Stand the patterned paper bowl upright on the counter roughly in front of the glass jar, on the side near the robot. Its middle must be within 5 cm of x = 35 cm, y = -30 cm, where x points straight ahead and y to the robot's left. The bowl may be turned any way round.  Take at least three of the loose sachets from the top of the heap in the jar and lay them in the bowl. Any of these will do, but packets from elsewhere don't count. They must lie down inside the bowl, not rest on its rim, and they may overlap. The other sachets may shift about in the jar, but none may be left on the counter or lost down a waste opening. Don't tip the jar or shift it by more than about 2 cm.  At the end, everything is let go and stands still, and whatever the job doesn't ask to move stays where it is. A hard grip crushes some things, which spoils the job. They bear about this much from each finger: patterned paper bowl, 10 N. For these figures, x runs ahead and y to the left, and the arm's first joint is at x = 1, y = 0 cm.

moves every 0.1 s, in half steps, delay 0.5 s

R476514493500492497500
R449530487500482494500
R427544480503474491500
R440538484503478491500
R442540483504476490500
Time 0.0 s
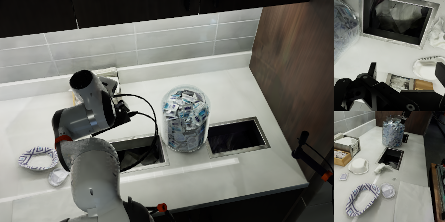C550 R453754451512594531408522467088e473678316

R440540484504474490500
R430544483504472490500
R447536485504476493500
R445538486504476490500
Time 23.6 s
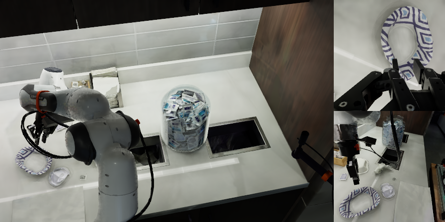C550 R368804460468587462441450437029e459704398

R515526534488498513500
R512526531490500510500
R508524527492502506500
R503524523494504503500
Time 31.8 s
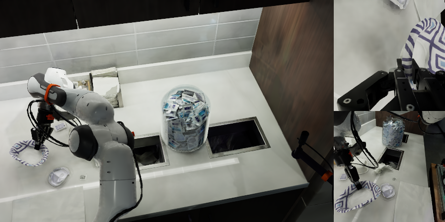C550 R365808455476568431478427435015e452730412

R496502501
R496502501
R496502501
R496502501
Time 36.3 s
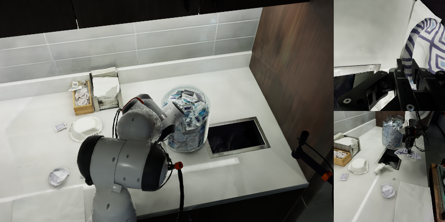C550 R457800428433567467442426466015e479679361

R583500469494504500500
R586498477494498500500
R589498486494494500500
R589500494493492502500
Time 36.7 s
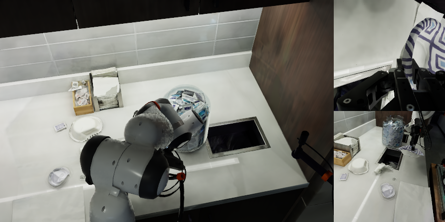C550 R471800426429566475440425472015e481678358

R591504501492490503500
R593508507493490504500
R592510511493490504500
R594516512492490506500
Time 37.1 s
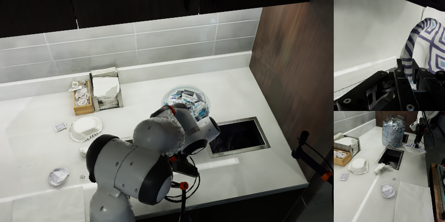C550 R484799423429567481437426476015e484679357

R594520515492490506500
R592522517492490506500
R591530518492490506500
R591538518493490504500
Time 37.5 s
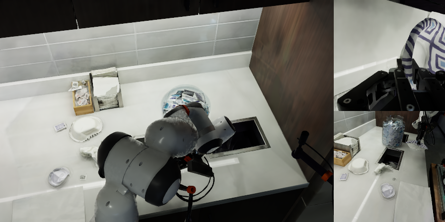C550 R498799423429568481436427476015e490680359

R588542518494488506500
R587550520494488506500
R585556521493490507500
R571554518493490507500
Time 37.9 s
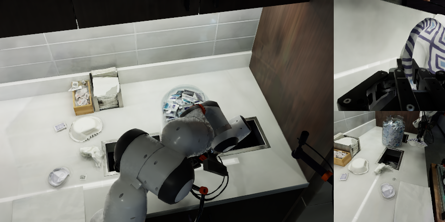C550 R512800425429568481436426477015e498684363

R565558519494490506500
R557558516494490506500
R543546513494490506500
R530546509494492503500
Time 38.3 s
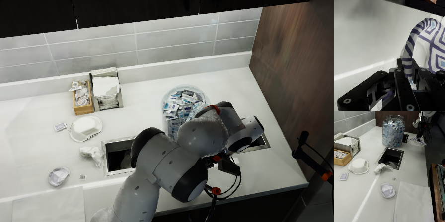C550 R525804428429568480436426476015e507691368

R521546507494492503500
R516544504496492501500
R510538501496492501500
R507536501497492500500
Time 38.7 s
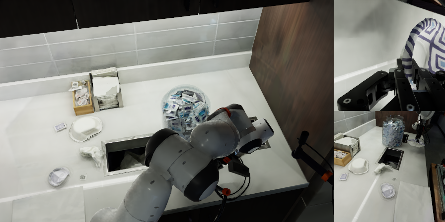C550 R535811430429567480437426476015e515698373

R504536501497492500500
R501538501497492500500
R501536501497492497500
R501538501497492497500
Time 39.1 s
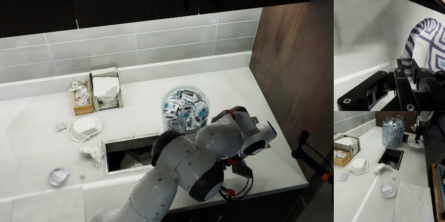C550 R538816431428566479438425477015e519703375

R501538501497492497500
R500532503499492499513
R500526503499492499513
R500522503499492499511
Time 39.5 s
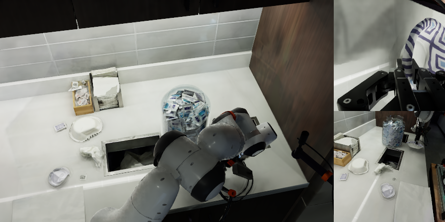C550 R539818431428566479438425477015e520704376

R501520504499492499500
R501520504499492499500
R500520503499492499500
R499522501499492499500
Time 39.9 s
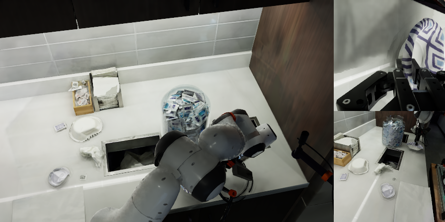C550 R539820431428566478438425477026e521705376

R499522501497492497500
R497520506499494499500
R496514507
R499508507
hold
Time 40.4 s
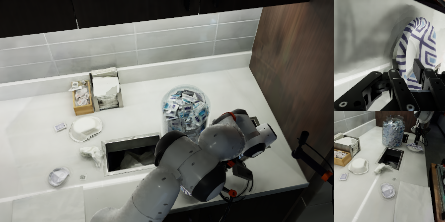C550 R539820431428566478438425477029e521705376

hold
R501496499
R500496497
R497496497
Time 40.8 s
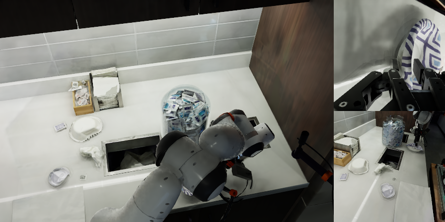C550 R539822431429566476439425475029e521706377

R497496497
R497498497
R496498499
R496498499
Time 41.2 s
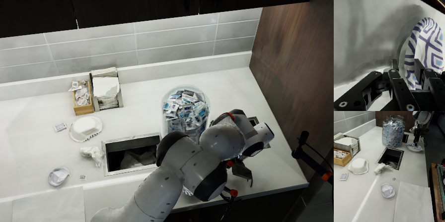C550 R539823432430567476438425474029e522707377

R497498497
R497498497
R497498497
R516474504
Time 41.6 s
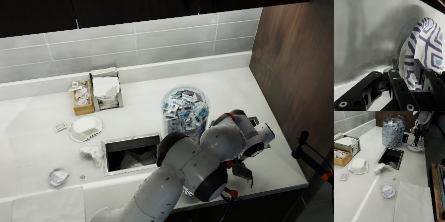C550 R539823431429567476438425475029e522707377

R536448509
R551424516
R563408519
R553396526503502491500
R540390530505504483500
R516378535509506470500
R495366540513506463500
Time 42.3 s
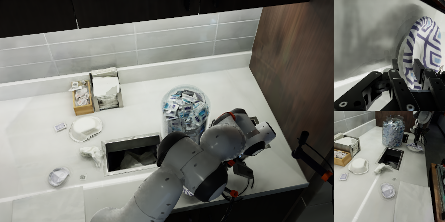C550 R542819433429567477438426475029e522707377

R482362544518508456534
R473364543520510450534
R467372540522512449532
R463380539522514449524
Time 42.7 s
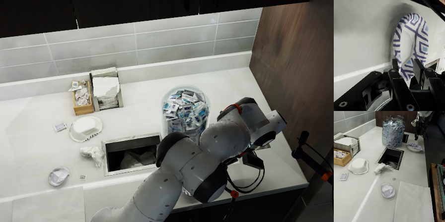C550 R550805437434572480432431475029e519702374

R460392542522514451515
R456400546520512453506
R449410562516510460500
R441414576513508466500
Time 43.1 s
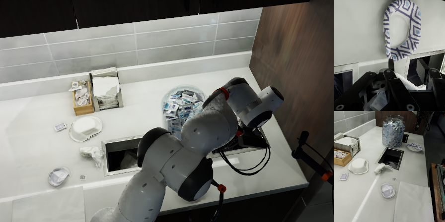C550 R550786445449585488419448473044e508692369

R441432582511506472500
R448450580509506476500
R455462579509504479500
R471474559508504486500
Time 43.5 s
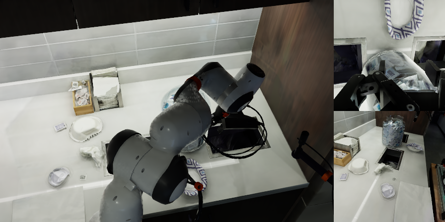C550 R544766455474596502407475475063e491681361

R473482563505502489500
R474488567505502491500
R473490574505502491500
R479496565504502496500
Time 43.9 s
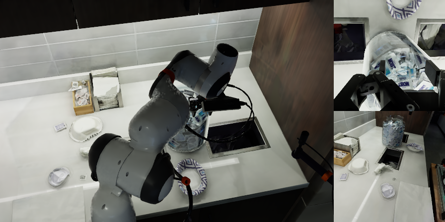C550 R535758466486599507404488476063e484679358

R484506560
R491512555
R495516554
R495516551
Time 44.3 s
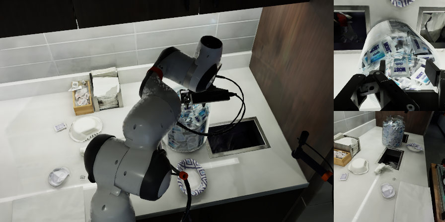C550 R528755474493599510403495478063e482679359

R495512545
R497510541
R496508538
R498506537
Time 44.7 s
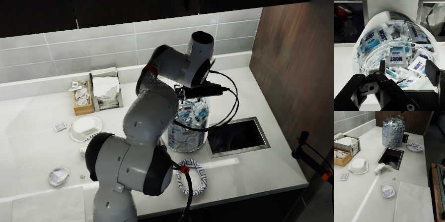C550 R525756479494599511402496479063e483680362

R498506537
R498506534
R501504528
R503502525
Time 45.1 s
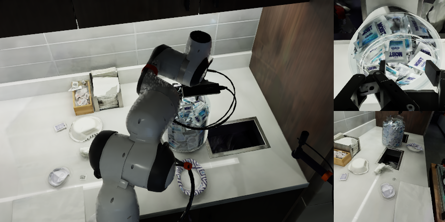C550 R524758483493599511402496479063e484681364

R505500521
R505500521
R503500520
R503502517
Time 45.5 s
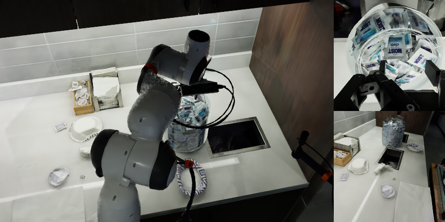C550 R522759485493599511402496479063e485681366

R504502513
R504502507
R504500501
hold
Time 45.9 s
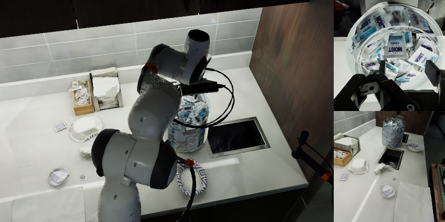C550 R522759486494599511402496479063e486682367

R501498496
R499498496
R499498496
R499498496
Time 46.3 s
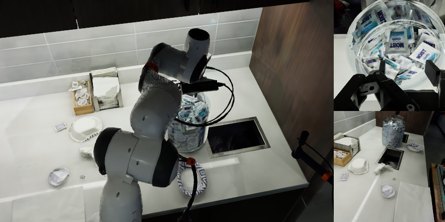C550 R523759488493599511402496478063e486683368

R499498496
R499498496
R499498496
R499498496
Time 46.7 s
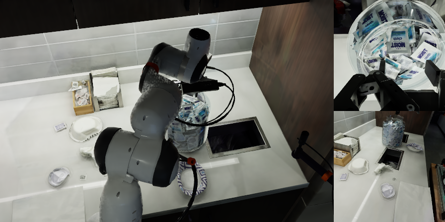C550 R523759489494599511402496478063e487683369

R500522497491496495495
R503544500484494490495
R500546500483494492500
R500554503484496493500
R503552506486496495500
R506542506487498496500
R504536504493500499500
R504532504496500499500
R503526503
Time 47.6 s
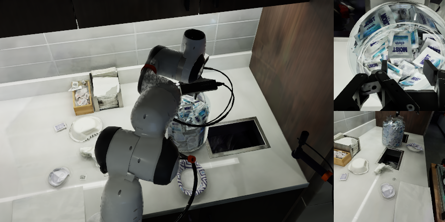C550 R523763488498600506403500476058e487684370

R503524503
R501526504496502499500
R501524504
R500526506494502497500
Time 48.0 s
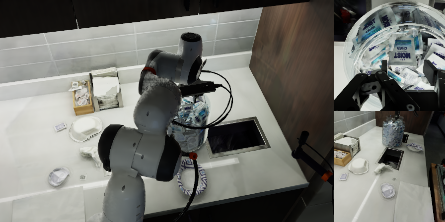C550 R523770488501600502403501474058e488685373

R500526506494500497500
R500522506
R500516506
R503510506
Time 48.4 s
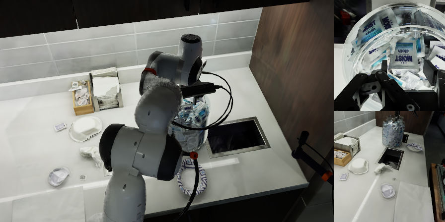C550 R524772488501600500403501474058e488686374

R503508506
R503506506
R501506504
R501506504
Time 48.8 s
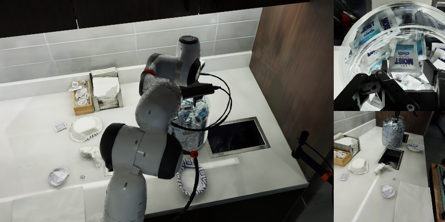C550 R523775488503600498403502474058e489687375

R500504503
hold
hold
hold
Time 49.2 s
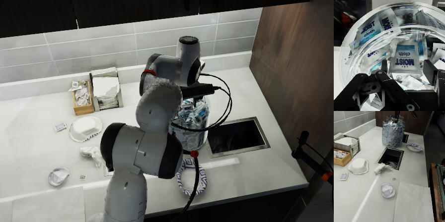C550 R524775488503600498403502474058e489687376

hold
hold
hold
hold
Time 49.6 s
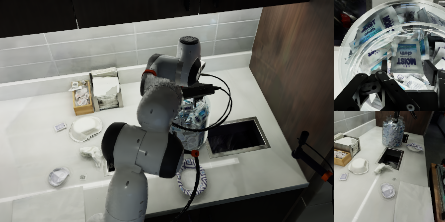C550 R524776489503600498403502474058e489688377

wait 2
R499498496499500501460
R499498496499500501460
R499498499499500501460
R499500499499500501460
R499500499499500501460
R499500499499500501460
R499500499500500500460
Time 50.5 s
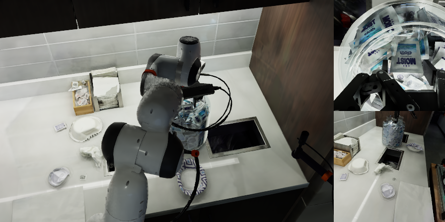C550 R524776489503600497403502474052e489688377

hold
hold
hold
hold
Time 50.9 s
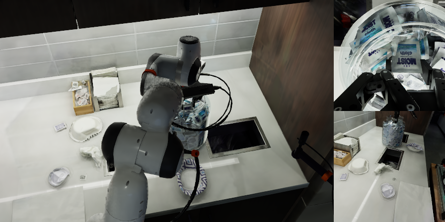C550 R524776489503600497403502474047e489688377

R499484499504500501490
R499468499509500503490
R498448490510500504490
R498430482511500508490
R497406483523500508490
R495392485533498509490
R494382486543496508490
R495382485548496508490
R497420483537498502490
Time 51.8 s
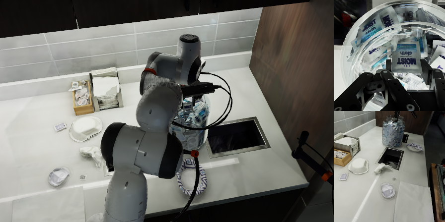C550 R524772489502600499403502475047e489687375

R501460482525498500490
R501492487516498498490
R503508494510498498490
R506510497508498500490
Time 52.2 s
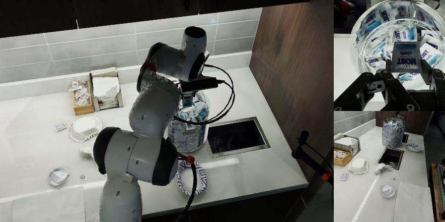C550 R523756489497599512403500476047e485682368

R507506501510498498490
R507500498507498498490
R506496497506500497490
R500494497
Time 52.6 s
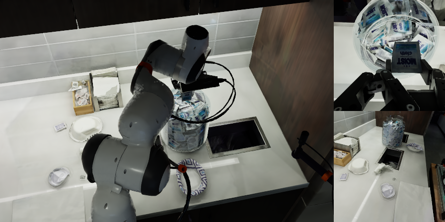C550 R522748487496598522403501476047e481679360

R499494499
hold
hold
R499502504
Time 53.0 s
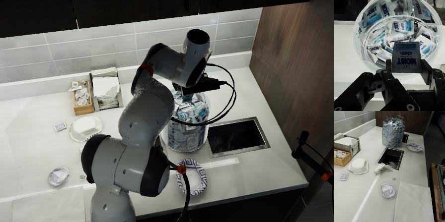C550 R523750487496597524403502475047e480679360

R500504506
R500502506
R500502506
R504504476497500500490
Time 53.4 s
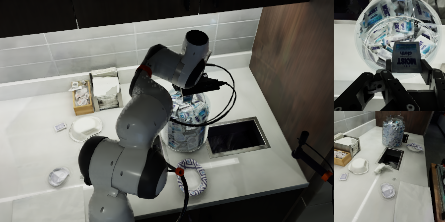C550 R523748486497597526403503475047e479678358

R509506445494500500490
R513506418492500500490
R513504394490502499490
R510500382489502500490
R505498377489502500490
R498496407492502500490
R498504407489500500490
R498512404489500500490
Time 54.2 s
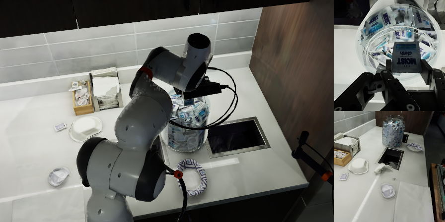C550 R525750481497597524403503475047e478677356

R502518394486500500490
R505534394484502499490
R505546397480504498490
R504556404479504496490
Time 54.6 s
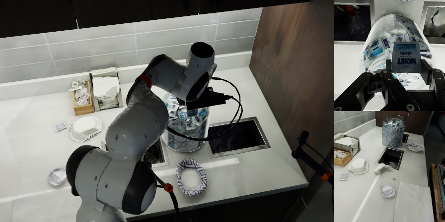C550 R528751468498598521403503477047e473676348

R504568418474502495490
R507576432474502495490
R509582442476504493490
R512586456476506493490
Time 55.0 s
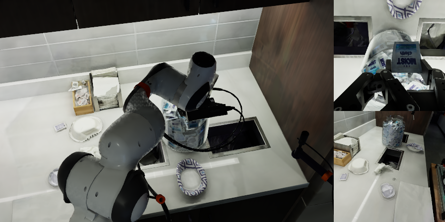C550 R528755456498599516403502477047e470675343

R515592467477508492490
R515594476477508492490
R512596481477506489490
R512596484477506489490
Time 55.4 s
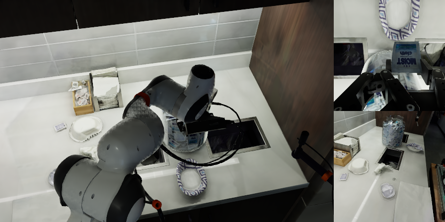C550 R528767444498600505403499478047e469675341

R512594484479506491490
R511566491483504492490
R513566493484504493490
R513570496483504492490
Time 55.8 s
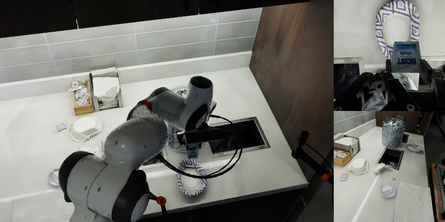C550 R529779439499600496402498480047e471675344

R511572494483506492490
R510580498486504492490
R509578503489504492490
R509572503491502492490
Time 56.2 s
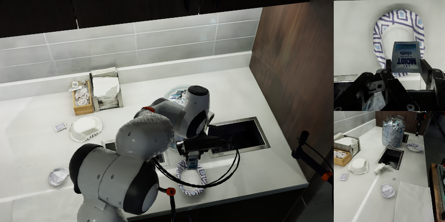C550 R529793435500599486402497482047e476676350

R507548507493502493490
R507540507494502492490
R507532510496502493490
R507530510496502493490
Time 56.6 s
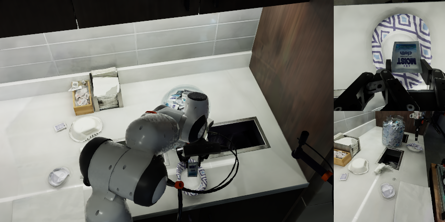C550 R530804433501598480401497483047e480678356

R507528510496502493490
R509524508496500493490
R509522508496500493490
R509520508496500493490
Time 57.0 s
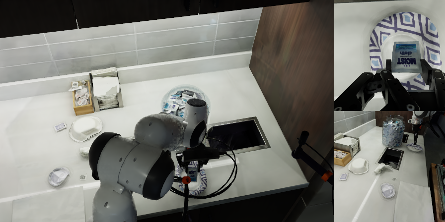C550 R530812433501597477401497484047e484680361

R510520510496502493490
R510518510497502492490
R510512510497502492490
R510506510497502492490
